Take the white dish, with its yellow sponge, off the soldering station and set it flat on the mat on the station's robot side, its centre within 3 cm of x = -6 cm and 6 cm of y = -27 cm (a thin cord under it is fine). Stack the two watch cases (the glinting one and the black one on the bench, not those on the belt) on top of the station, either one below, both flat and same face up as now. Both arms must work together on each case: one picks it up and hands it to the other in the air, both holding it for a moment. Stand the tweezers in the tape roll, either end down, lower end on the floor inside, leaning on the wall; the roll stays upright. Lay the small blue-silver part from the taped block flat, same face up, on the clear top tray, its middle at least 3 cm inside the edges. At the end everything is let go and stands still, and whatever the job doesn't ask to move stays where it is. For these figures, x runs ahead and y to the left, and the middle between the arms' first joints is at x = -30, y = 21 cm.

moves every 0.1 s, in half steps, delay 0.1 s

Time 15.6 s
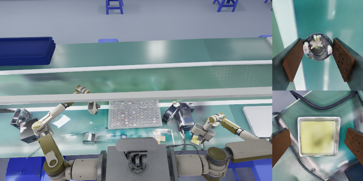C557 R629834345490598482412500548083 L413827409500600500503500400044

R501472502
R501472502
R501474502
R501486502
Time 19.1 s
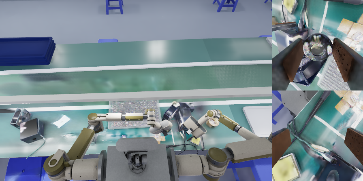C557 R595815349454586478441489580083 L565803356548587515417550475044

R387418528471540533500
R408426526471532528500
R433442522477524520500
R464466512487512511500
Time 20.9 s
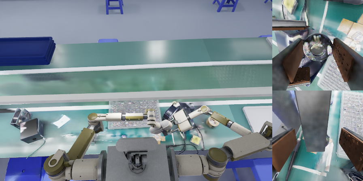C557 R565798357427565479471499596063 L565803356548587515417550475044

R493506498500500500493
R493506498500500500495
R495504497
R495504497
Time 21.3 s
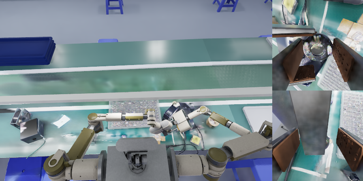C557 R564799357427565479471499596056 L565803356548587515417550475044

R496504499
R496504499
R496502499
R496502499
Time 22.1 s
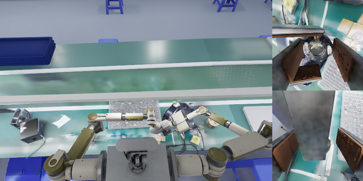C557 R562801356427565479471499596056 L565803356548587515417550475044

R497504499
R497502499
R496502499
R497502499
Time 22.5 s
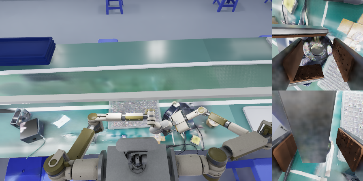C557 R561801356427565479471499596056 L565803356548587515417550475044

R499502498500500500495
R500500500500500500495
R500500500500500500493
R500500500500500500493
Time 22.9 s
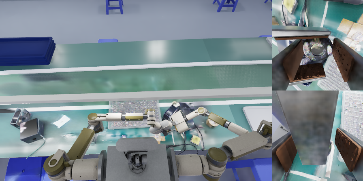C557 R561801356427565478471500596049 L565803356548587515417550475044

R500500500500500500493
R498500501500500500493
R500500500500500500493
R500500500500500500495
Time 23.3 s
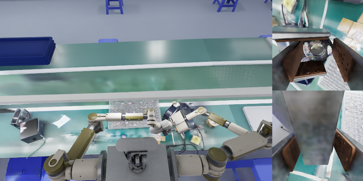C557 R561801356427565478471500596043 L565803356548587516417550475044

R500500500500500500495
R500500500500500500506
hold
hold
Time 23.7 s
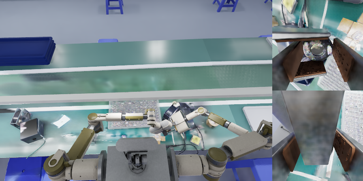C557 R561801356427565478471500596043 L565803356548587516417550475044

hold
L500500500500500500514
L500500500500500500513
hold
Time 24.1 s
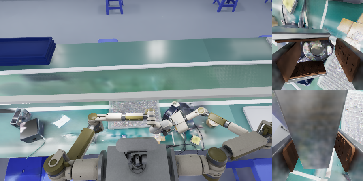C557 R561801356427565478471500596043 L565803356548587515417550475055

hold
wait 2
L495490497
L489480497
L486474496
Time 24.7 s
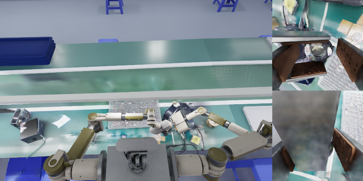C557 R561801356427565478471500596043 L564801355548586515417550475057

L487478498
L489478497500500500509
L487476498500500500509
L487474498
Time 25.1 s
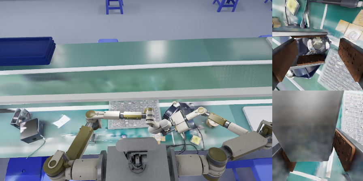C557 R561801356427565478471500596043 L562797354548586515417550475064

L487478498
L494488500
L498498501
hold
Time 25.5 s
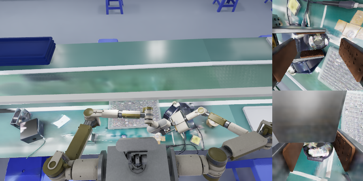C557 R561801356427565478471500596043 L560793354548586515417550475066

hold
L479510507499500504500
L424544525496496514500
L353584540494492525500
L293612536490490535500
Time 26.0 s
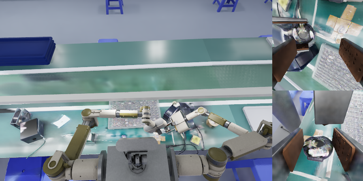C557 R561801356427565478471500596043 L548800357541590514414543472066

L256624514486490540500
L250618489484492541500
L260604469483492539500
L305576458483494533500
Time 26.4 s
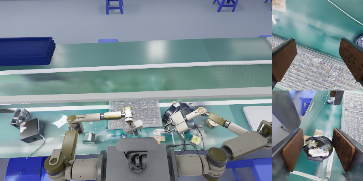C557 R561801356427565478471500596043 L492827357508600505407509464066

L382542467489498518500
L454516488496500506500
L489504497
hold
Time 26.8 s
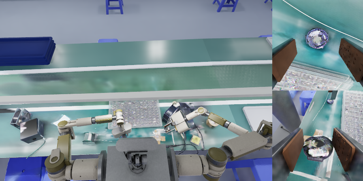C557 R561801356427565478471500596043 L477832353500600500407500462066

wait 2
R505502503498498501500
R516510510494498502500
R532518521490498503500
R547524529487496504500
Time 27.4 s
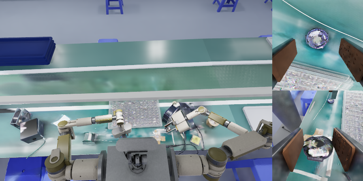C557 R564803357427563475470502595043 L477832353500600500407500462066

R558524536485496507500
R565520538485496511500
R575514543484498516500
R574504545486500521500
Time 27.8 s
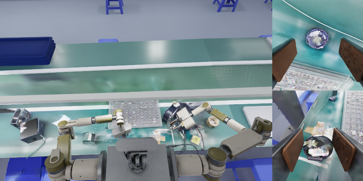C557 R577807364423555466466510593043 L477832353500600500407500462066

R574496547489502525500
R574490547492502528500
R571484544497504528500
R566480541500506527500
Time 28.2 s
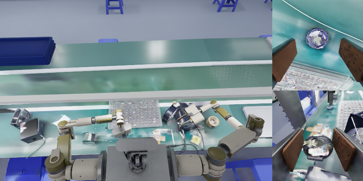C557 R593805373414536463464510593043 L477832353500600500407500463066

R560480535504506524500
R549482526504506520500
R538486519505506515500
R523492512503504510500
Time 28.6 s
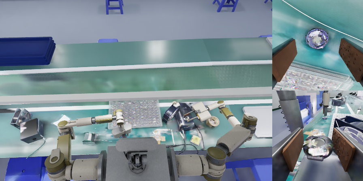C557 R605800380408522467467502594043 L477832353500600500407500463066

R508498504
hold
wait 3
R500512500 L502508499
R500524500 L502516499
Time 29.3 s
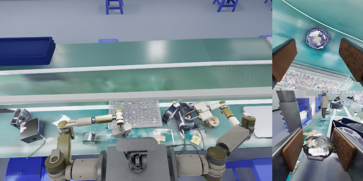C557 R607800381407519468468500595043 L477832352500600500407500463066

R500522500 L501516497
R500522500 L501516497500500500495
R500526500 L502518499500500500495
R497530499 L500518500500500500495
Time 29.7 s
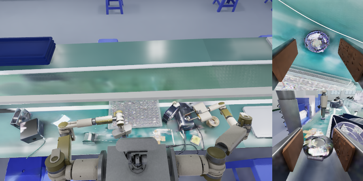C557 R607805381407519469468500595043 L477836352500600500407500463063

R497528499 L499518498
R498518501 L499512498
R498518501 L500512500
R500522500 L500516500
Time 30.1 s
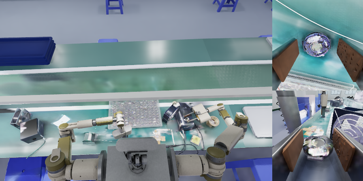C557 R607810381407519469468500595043 L477839352500600500407500463059

R499522498 L500516500
R500514500 L502510499
R500506500500500500514 L500504500500500500495
R498502501500500500514 L500500500500500500495
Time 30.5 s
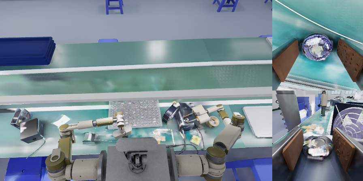C557 R607813381407519469468500595047 L477841352500600500407500463058

R500500500500500500506 L500500500500500500493
L500500500500500500493
L500500500500500500493
L500500500500500500493
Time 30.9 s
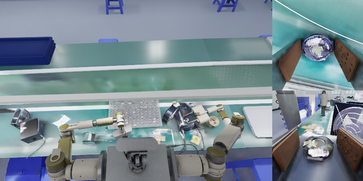C557 R607813381407519468468500595057 L477841352500600500407500463047

L500500500500500500493
L500500500500500500493
L500500500500500500493
L500500500500500500495
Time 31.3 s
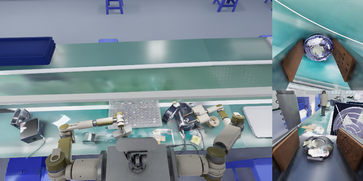C557 R607813381407519468468500595057 L477841352500600500407500463044

L500500500500500500506
R499488498 L500488500
R499476496 L500476500
R501472496 L501472502
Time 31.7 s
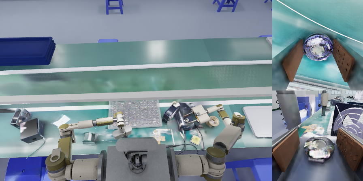C557 R607812380407519468468500595057 L477840352500600500407500463044

R503476489 L501474502
R503478482 L500472500
R504480480 L500472500
R503490489 L500484500
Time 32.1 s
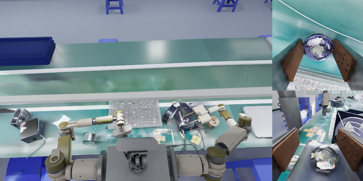C557 R607807378407519468468500595057 L478834352500600500407500463044

R503498497 L500496500
hold
hold
L519496506501500497500
L574488520505500490500
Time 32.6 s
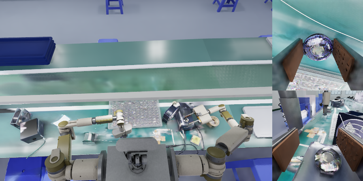C557 R607806377407519468468500595057 L479832352501600500407501463044

L643472533510502478500
L697454535513504468500
L730436528515506463500
L745420510515508462500
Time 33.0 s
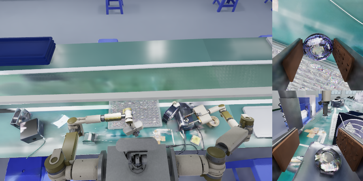C557 R607806377407519468468500595057 L511826359519598508409520465044

L737412490513510464500
L708414474511510469500
L661428466506508475500
L597454475505504484500
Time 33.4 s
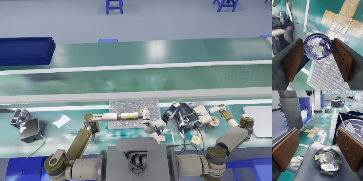C557 R607806377407519468468500595057 L557808357543589514415546473044

L535482491503502495500
L506496498
hold
hold
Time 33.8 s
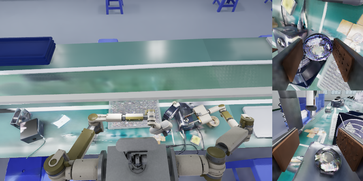C557 R607806377407519468468500595057 L565804355548587515417550475044

hold
R496500499499498498500
R485500494498498494500
R475502489498496488500
R467502481496494482500
R455500477497494478500
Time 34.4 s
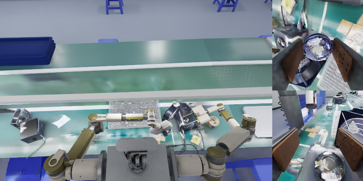C557 R603807375409525466466504594057 L565804355548587515417550475044

R449498473500496475500
R445494467502496474500
R444490464506496475500
R439484463511498475500
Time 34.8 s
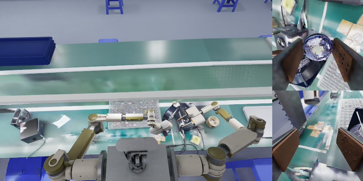C557 R591807369417542464465511593057 L565804355548587515417550475044

R439478461513502477500
R437472462515502482500
R446470465517504486500
R450470468515504489500
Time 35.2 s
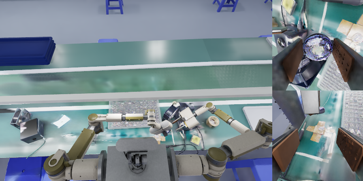C557 R578803362424558470468507595057 L565804355548587515417550475044

R457472472514504491500
R468476479511502494500
R483486487506500498500
R492494496
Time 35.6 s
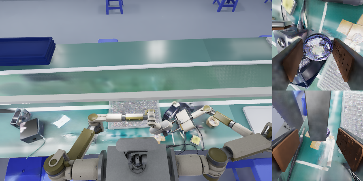C557 R570797356427564477470501595057 L565804355548587515417550475044

hold
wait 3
R493504498
R488510496
R486510496
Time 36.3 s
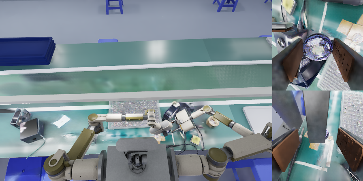C557 R569797357427564478471500596057 L565804355548587515417550475044

R486508496
R488508496
R491508497
R493504498
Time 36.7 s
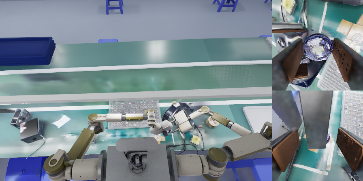C557 R566799356427564478471500596057 L565804355548587515417550475044

R492504496
R492506496
R493506498
R493504498
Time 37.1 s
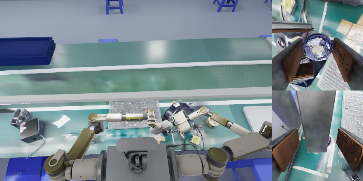C557 R565800355427564478471500596057 L565804355548587515417550475044

R493504498
R495504497
R495504497
R497504499
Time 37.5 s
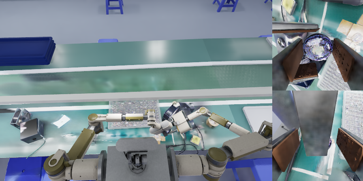C557 R564801355427564478471500596057 L565804355548587515417550475044

R497504499
R496502499
R495502497
R497504497
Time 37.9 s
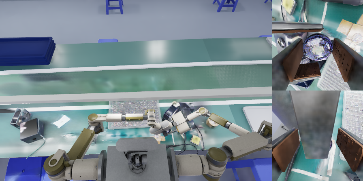C557 R563802355427564478471500596057 L565804355548587515417550475044

R497504499
R496502499
R496502499
R495504497
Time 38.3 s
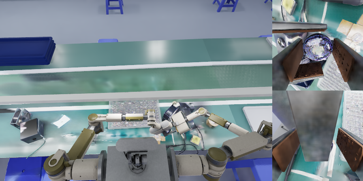C557 R562803355427564478471500596057 L565804355548587515417550475044

R495504497
hold
R500500500500500500495
R500500500500500500495
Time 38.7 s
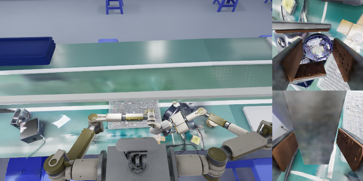C557 R562803355427564478471500596056 L565804355548587515417550475044

R500500500500500500493
R500500500500500500493
R500500500500500500493
R500500500500500500493
